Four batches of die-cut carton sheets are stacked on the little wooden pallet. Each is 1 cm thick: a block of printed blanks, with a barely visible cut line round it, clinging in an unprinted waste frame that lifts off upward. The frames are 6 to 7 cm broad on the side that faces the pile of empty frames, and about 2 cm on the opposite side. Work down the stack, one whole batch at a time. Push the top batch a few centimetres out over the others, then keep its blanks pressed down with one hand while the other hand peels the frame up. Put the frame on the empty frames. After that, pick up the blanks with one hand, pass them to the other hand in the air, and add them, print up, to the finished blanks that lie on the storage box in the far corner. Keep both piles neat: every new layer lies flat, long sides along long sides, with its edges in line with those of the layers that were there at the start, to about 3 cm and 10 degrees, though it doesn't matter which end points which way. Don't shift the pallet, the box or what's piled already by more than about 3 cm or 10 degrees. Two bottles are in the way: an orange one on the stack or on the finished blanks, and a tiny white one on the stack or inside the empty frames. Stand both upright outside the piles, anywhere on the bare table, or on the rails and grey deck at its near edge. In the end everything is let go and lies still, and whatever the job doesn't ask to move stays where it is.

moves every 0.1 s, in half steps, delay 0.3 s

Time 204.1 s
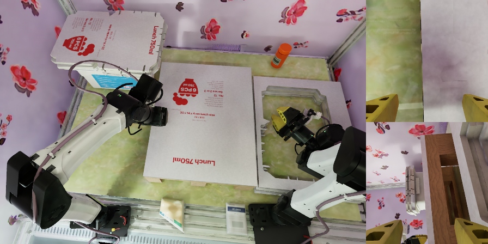C564 R580671346438506578502600493046 L470669338509594533599494489057

L530474541521504488500
L526476535519502490500
L521478530517502490500
L517482524513502493500
L514486517510500495500
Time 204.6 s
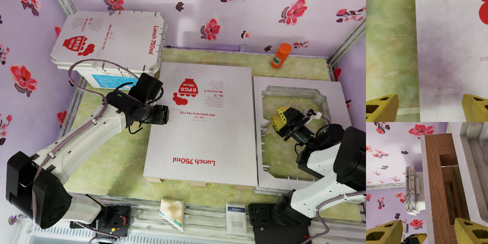C564 R580671346438506578502600493046 L471668341511592537599493488057

L509492509506500497500
L504494504
L502496500
hold
hold
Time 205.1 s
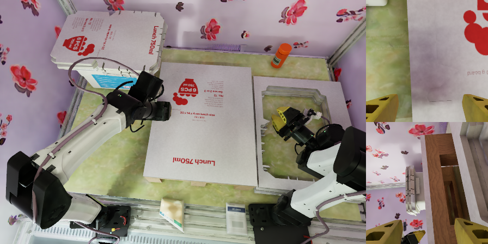C564 R580671346438506578502600493046 L474666344515589542599490487057

hold
L498510500
L498520500
L498532500
L498540496
L510530497
L524516499
L536506500500498496500
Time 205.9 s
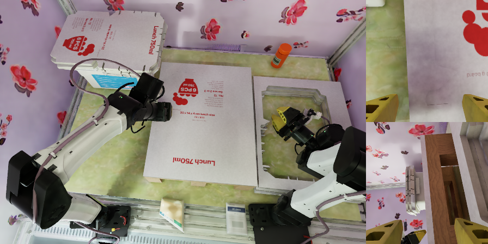C564 R580671346438506578502600493046 L474668344515589543599490486057

L538504502497496494500
L556498500496496480500
L580492498495498468500
L600486495494502458500
L622482491493506452500
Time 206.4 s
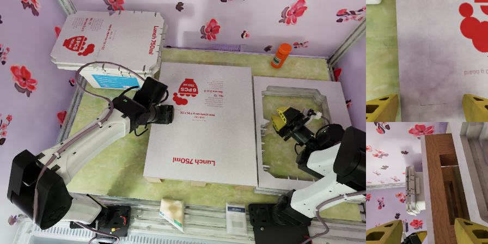C564 R580671346438506578502600493046 L476669343514589544599491487057

L642478489493510448500
L661476485494516446500
L661476485495520448500
L659476483494526446500
L655476484494528446500
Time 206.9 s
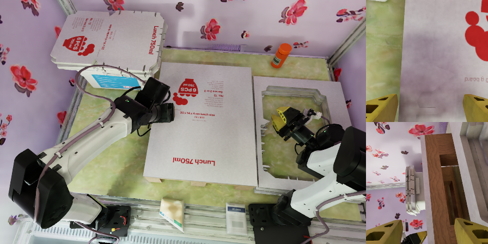C564 R580671346438506578502600493046 L476669344511588546599489497059

L651476482494530446500
L651476482494530446500
L649476482494530446500
L649476482494532446500
L649476482494532446500
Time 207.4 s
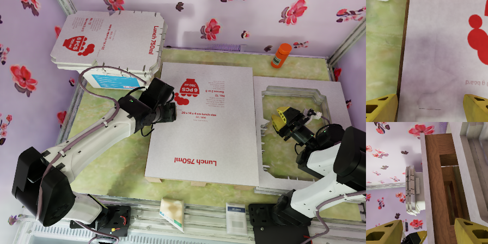C564 R580671346438506578502600493046 L477669344509588547599489501059

L651476482494532446500
L651476482494532446500
L649476482494532446500
L649476482494532446500
L651476482494532446500
L500500500500500500500
hold
L508500497
L510500497
L510500497
L518506496496516498500
L525510493494530499500
L539506492493530493500
L555502490492528483500
L577496490493520471500
L599490487492518459500
L619482485491516449500
L641476483492518441500
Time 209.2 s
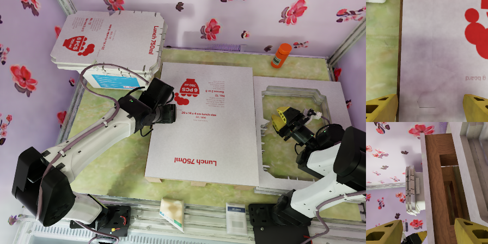C564 R580671346438506578502600493046 L477670344510588546600492494058

L661474481491518435500
L659474479491522437500
L657474479492526441500
L657474479494530442500
L656476477494532442500
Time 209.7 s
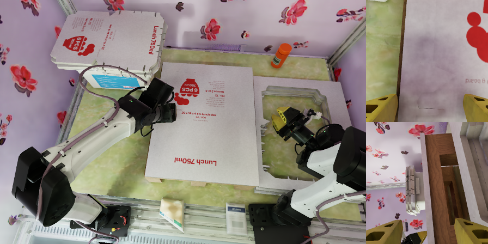C564 R580671346438506578502600493046 L477669344510588546599490499059

L656476477494532442500
L656476477494532444500
L656476477494532444500
L656476477494534444500
L655476478494534444500
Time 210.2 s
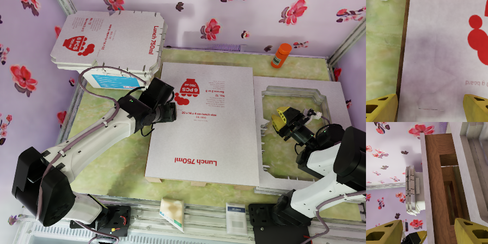C564 R580671346438506578502600493046 L477669344510588547599488501059

L651476480494534444500
L651476480494534444500
L651476480494532444500
L651476480494532444500
L500500500500500500500
hold
L508500497
L510500497
L496480498495518494493
L482462498493534491493
L483460496493550487490
L487460495496558482493
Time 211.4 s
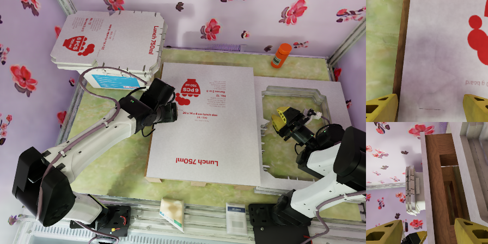C564 R580671346438506578502600493046 L478669344510588547599488501057

L491472491501560486491
L493486487501562486494
L494494485504562485491
L494500485508562483494
L494502483512560483492
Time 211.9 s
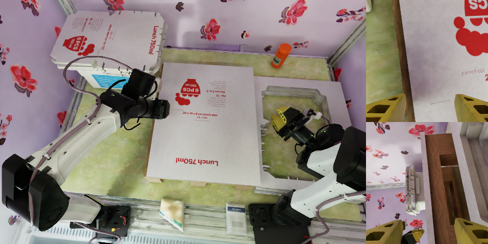C564 R580671346438506578502600493046 L475664345529587540595480475042

L497500486518560480495
L497496490524558477492
L499494492528556475494
L499492492531554473491
L499490492535552472494
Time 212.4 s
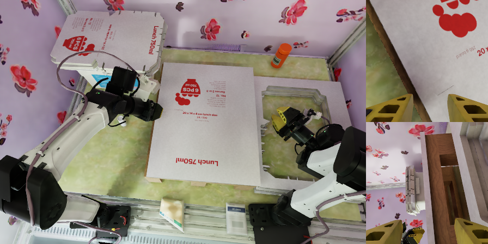C564 R580671346438506578502600493046 L473665343549582531579474445029

L499490494539550472492
L499488494541548472495
L499490494543544471493
L499492494543542471495
L499500494539536474500
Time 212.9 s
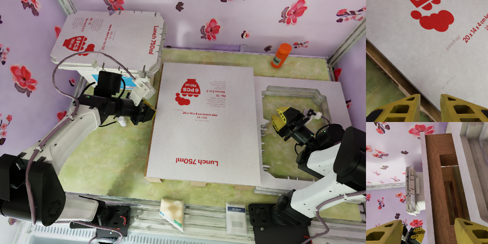C564 R580671346438506578502600493046 L471665343567569528557476421016

L500506496538532476500
L500514496530528479500
L500520496522522482500
L498522496516518484500
L497518494509512487500
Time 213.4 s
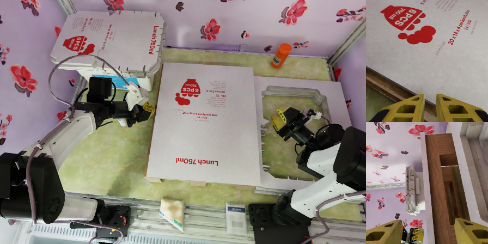C564 R580671346438506578502600493046 L471664342581552528537493407009

L495516494503508490500
L495516494497504492500
L493518493493504495500
L493520491491502495500
L493520491491502495500
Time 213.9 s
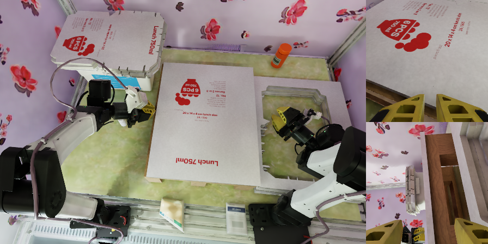C564 R580671346438506578502600493046 L472664342585544527529502404009

L493520491489502495500
L497512494494502497500
L500506496
hold
hold
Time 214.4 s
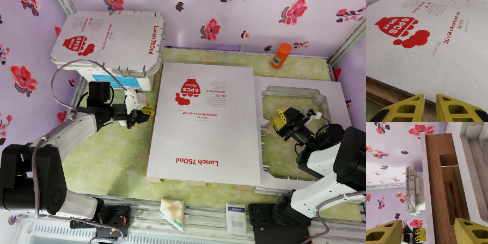C564 R580671346438506578502600493046 L471666342587543526528500404009

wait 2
L498508504
L499516508
L499522510
L497522512
L499518512
